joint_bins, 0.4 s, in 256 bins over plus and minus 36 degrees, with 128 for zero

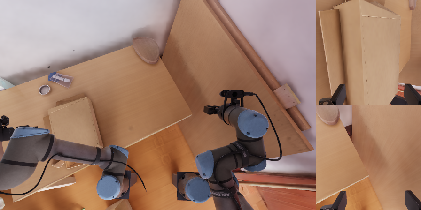R joints -73 -54 -112 -78 83 14, 373 -285 1219, 49 1 -87, 2 -100 0, 88. L joints -7 -134 -66 -120 69 73, 298 725 898, 28 -77 -58, 19 -55 81, 88. Camera 101 -6 1986, 34 -1 -94, 3 -100 1

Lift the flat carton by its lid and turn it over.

128 128 128 128 128 128 255 140 104 141 117 127 137 255
